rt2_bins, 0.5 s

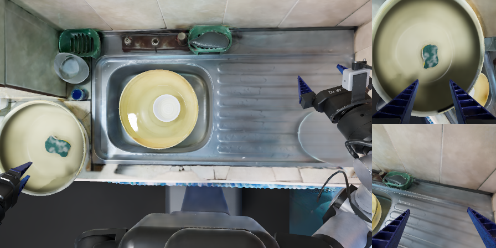R 438 -315 367, 79 23 -57, 28 -96 -1, 103. L 158 537 298, 49 3 -87, 79 -43 43, 57. Camera 297 -7 1033, 1 7 -100, 0 -100 -7

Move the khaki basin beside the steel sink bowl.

0 128 128 128 128 128 128 0 88 143 124 108 146 149 127
